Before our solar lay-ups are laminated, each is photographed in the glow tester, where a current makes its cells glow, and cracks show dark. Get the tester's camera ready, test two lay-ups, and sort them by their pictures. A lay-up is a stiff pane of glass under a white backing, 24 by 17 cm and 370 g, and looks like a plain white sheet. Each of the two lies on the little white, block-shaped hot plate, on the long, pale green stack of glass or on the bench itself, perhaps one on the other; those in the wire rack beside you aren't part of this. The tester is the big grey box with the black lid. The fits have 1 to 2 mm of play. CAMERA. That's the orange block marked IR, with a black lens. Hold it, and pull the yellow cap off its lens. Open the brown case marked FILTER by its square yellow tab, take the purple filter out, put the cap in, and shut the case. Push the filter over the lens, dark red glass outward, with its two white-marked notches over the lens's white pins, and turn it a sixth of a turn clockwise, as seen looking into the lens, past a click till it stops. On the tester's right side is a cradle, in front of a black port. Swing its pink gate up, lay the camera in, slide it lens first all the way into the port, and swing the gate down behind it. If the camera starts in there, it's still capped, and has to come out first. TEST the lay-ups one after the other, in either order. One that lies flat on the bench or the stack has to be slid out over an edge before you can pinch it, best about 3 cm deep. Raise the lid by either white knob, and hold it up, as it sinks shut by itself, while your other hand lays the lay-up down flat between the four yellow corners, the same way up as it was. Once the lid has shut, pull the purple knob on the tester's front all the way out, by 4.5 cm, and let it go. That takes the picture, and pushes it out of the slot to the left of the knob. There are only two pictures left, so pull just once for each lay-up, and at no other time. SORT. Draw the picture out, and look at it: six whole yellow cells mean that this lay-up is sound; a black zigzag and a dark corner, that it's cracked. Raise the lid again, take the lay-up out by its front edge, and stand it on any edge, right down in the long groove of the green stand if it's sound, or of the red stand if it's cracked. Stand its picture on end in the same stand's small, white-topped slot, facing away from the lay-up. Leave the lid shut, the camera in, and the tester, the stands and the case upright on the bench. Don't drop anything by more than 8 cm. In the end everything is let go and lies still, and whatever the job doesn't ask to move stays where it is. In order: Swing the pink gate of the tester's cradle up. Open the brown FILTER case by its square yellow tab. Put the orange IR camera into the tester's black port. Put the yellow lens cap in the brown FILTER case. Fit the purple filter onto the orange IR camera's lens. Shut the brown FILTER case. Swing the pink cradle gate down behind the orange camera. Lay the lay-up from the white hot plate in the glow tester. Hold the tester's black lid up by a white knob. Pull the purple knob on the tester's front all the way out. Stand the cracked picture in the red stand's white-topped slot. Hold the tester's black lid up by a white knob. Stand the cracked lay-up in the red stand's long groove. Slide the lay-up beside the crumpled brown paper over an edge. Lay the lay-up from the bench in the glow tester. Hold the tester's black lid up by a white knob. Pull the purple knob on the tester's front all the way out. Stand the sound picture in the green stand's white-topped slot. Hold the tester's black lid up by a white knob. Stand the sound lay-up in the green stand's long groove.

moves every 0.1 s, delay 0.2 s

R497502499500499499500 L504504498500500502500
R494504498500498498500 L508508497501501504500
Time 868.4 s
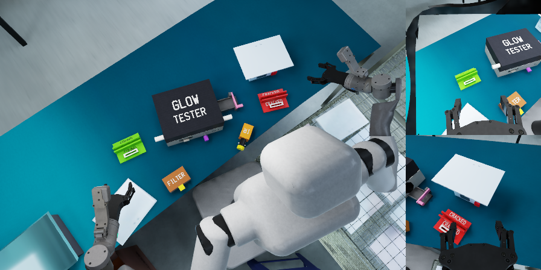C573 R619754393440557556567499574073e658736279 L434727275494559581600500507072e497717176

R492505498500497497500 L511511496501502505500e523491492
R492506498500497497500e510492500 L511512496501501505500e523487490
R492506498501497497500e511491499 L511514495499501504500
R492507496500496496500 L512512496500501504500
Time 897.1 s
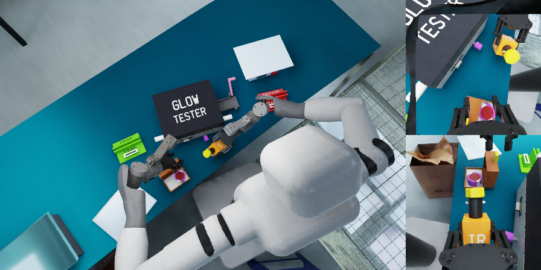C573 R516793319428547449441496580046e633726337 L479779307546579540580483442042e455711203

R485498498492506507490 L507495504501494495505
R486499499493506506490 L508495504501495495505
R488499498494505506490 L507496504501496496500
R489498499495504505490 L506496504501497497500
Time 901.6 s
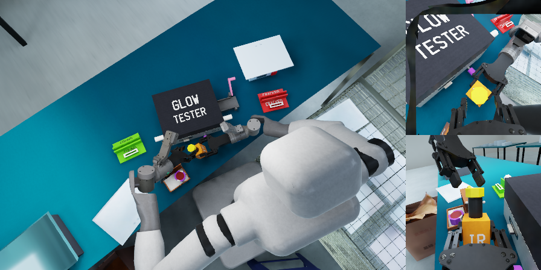C573 R498792317407508464465512593046e621741322 L491776315553565555585464461051e466725201

L502503503
L502503503
L501503502
L501503502
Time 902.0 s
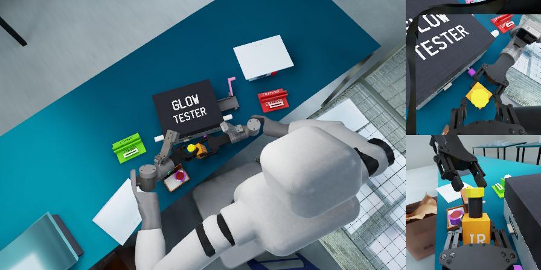C573 R498792317407508464465512593046e621741322 L492778316553565555585464461051e467726202

L501503502
L501503502
L501503502
L501503502
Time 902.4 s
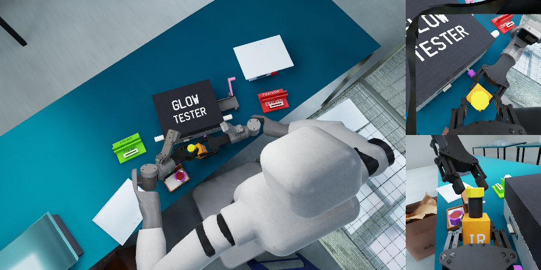C573 R498792317407508464465512593046e621741322 L493778317553565555585464461051e467727203

L500503501
L500503501
L500503502
L501503503
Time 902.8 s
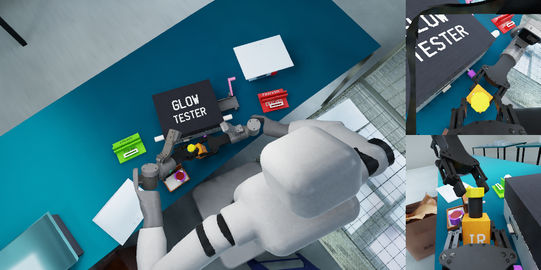C573 R498792317407508464465512593046e621741322 L493779318553565555585464461051e467728203

L501502502
L501502502
L500502501500500500464
L499501501500500500464
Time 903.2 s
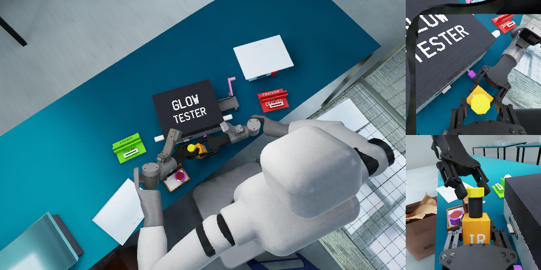C573 R498792317407508464465512593046e621741322 L494780318553565555585464461051e467728204

L499501500500500500475
L500501500500500500484
L500501500500500500484
L499501500500500500484
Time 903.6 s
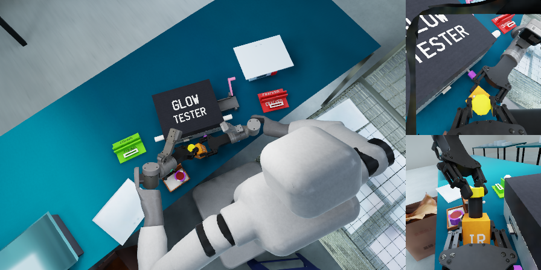C573 R498792317407508464465512593046e621741322 L494780319553565555585464461032e467729204

hold
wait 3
L497495500
L495490499
L493486500
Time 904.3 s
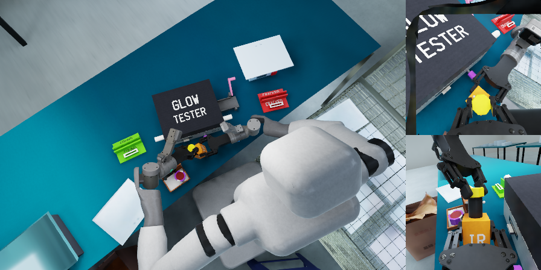C573 R498792317407508464465512593046e621741322 L494780319553565555585464461032e467728204

R502503502 L493484501
R504506503 L491481502
R505509503 L490478502
R507513504500501497490 L489483498502499502490
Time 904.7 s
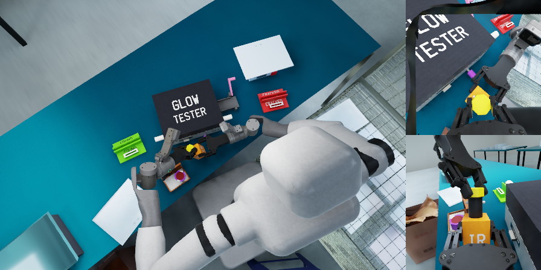C573 R496789316407505463464511592046e621741322 L492777317553565554584463461032e466727204

R509517505500501496490 L488488494502499504490
R511520506500501495490 L487491492502499505490
R511520508500502494490 L486493491501498505490
R510520510500503494490 L490494495501499503490
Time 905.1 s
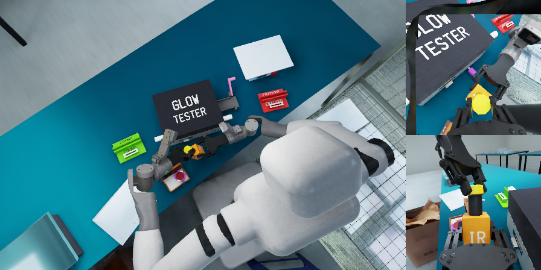C573 R495787315408502462462510592046e620741322 L490774315552566554585464462032e466725202

R502503501 L497501492500500502490
R499500498 L496503490500499503490
L496504488500499504490e502489487
L496504488500499503490e502489488
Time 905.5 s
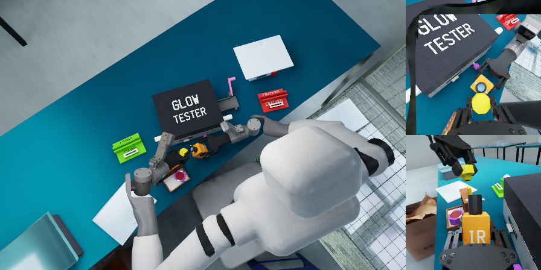C573 R498793318407508464465512593046e621741322 L485773312547569555588469464032e466722197

L496504487499500503490
L496504488500499504490
L496504488500499504490
L498503490
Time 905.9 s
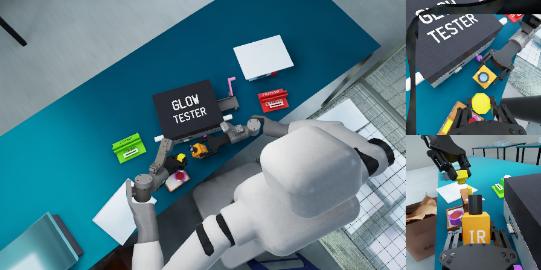C573 R498792317407507464465512593046e621741322 L483776307542572555590474465032e468718193

L497503491500500502490
L497505491500499503490
L497506489500499503490
L497505489500499503490
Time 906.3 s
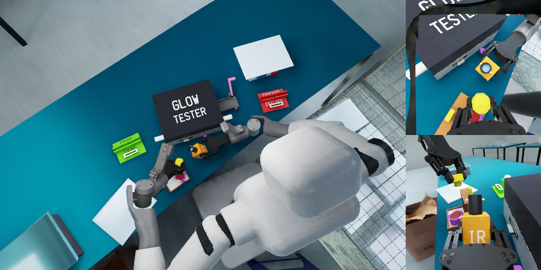C573 R498792317407507464465512593046e621741322 L481778302538574555592478467032e470716189

L496505489500499503490
L497506490500499503490
L497506489500499503490
L498504492500500502490
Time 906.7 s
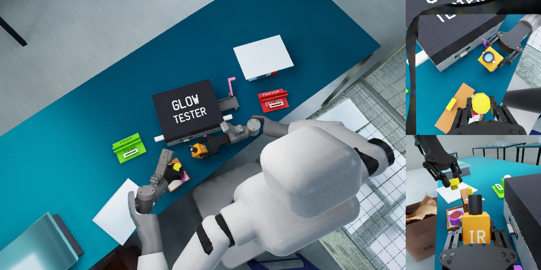C573 R498792317407507464465512593046e621741321 L478782298533576555593482468032e473714185

L498504493500500502490
L496506492500499503490
L496508490500499503490
L497508490500499503490
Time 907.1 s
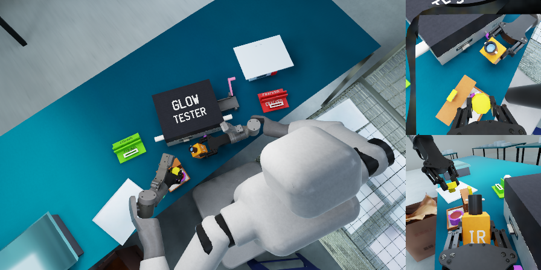C573 R498792317407507464465512593046e621741321 L477784294530578555594486469032e475712183

L497508491500499503490
L497508491500499503490
L496507491
L497506492499499502490
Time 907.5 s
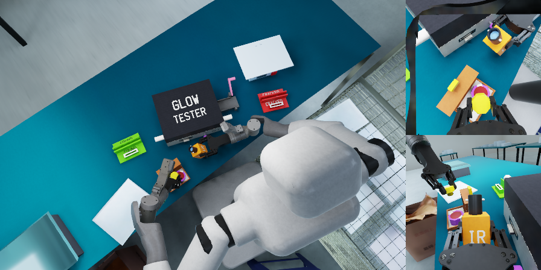C573 R498792317407507464465512593046e621741321 L475788290525580555595490471032e478711181

L497506493
L499505494500499502490
L498506493
L500505494500500501490
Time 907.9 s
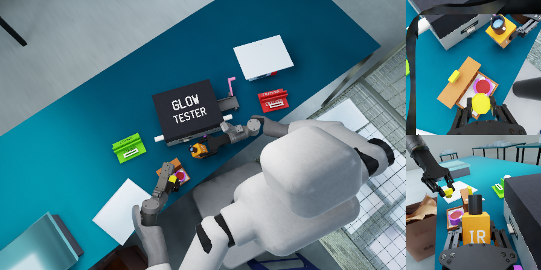C573 R498792317407507464465512593046e621741321 L473791287521581554596494472032e480710179

L499505495
L499504496500499501490
L499504495
L501503496
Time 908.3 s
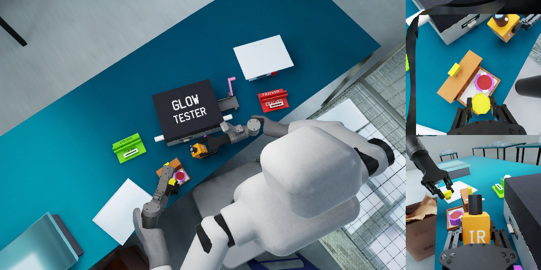C573 R498792317407507464465512593046e621741321 L472794284519582554596496473032e481709178

L500502497500500501490
L500502497
L501502498
L501501498
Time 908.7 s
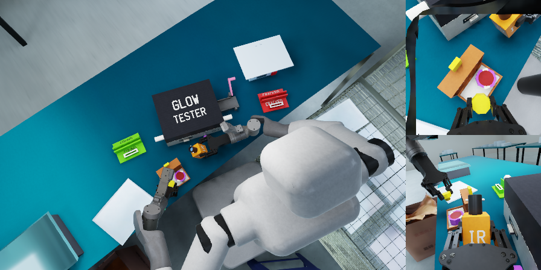C573 R498792317407507464465512593046e621741321 L471795283517582554596497474032e482709177

L501501498500500501490
L500501499
L501501500
L501501499
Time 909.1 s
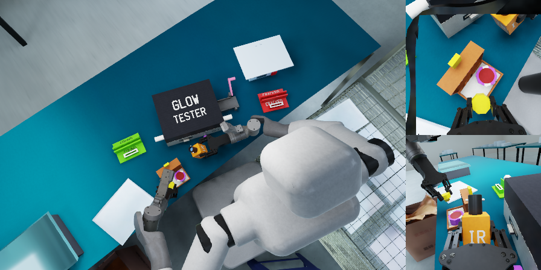C573 R498792317407507464465512593046e621741321 L470796281516583554596498474032e483708177

L501501498
L501501498500499501490
L500501499
L502500499
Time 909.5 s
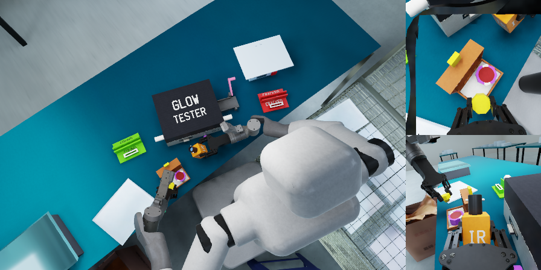C573 R498792317407507464465512593046e621741321 L470797281515583554597499474032e483708176

L501500499
L500501499
hold
hold
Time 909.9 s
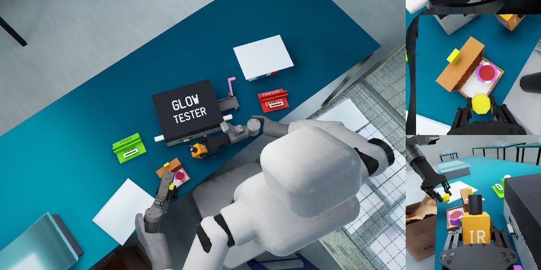C573 R498792317407507464465512593046e621741321 L470798280515583554597500474032e484708176

L502499500
L502499500
hold
hold
hold
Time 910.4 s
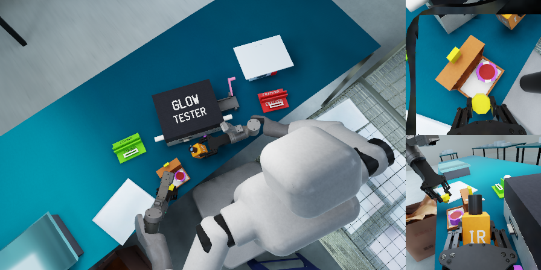C573 R498792317407507464465512593046e621741321 L470798280515583554597499474032e485708176

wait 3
L499506501504496500490
L498511501508491500490
L499514498507491499490
L500512498507492498490
L498512499507492499490
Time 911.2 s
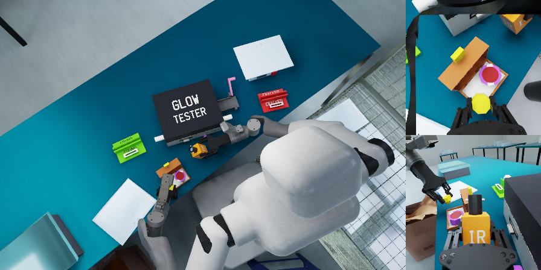C573 R498792317407507464465512593046e621741321 L469800281511578561598501481032e489710175

L498513499507492499490
L499510499505494499490
L500509500503495499490
L499508502503496499490
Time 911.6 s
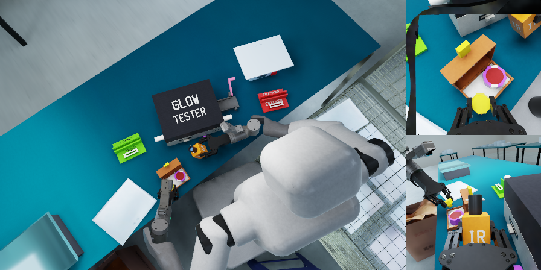C573 R498792317407507464465512593046e621741321 L469804281505571570600501492032e497713174

L500508502503496499490
L499508501503496500490
L500507501503497500490
L500505500
